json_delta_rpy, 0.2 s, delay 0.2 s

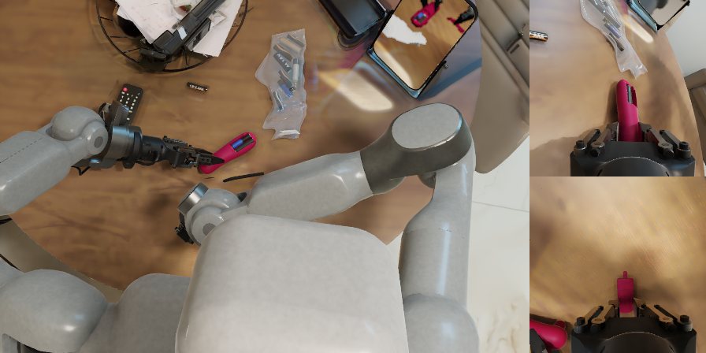R 248 153 13, 16 23 -96, -84 55 0, 21. L 376 121 28, 12 -84 -53, -44 -52 73, 30. Camera 24 -21 1345, 24 3 -97, 12 -99 0

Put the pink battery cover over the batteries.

{"right": {"position": {"x": -0.2, "y": -9.1, "z": 18.3}, "rotation": {"roll": -0.7, "pitch": 0.6, "yaw": -2.1}, "grip": 0.09}, "left": {"grip": 0.00}}
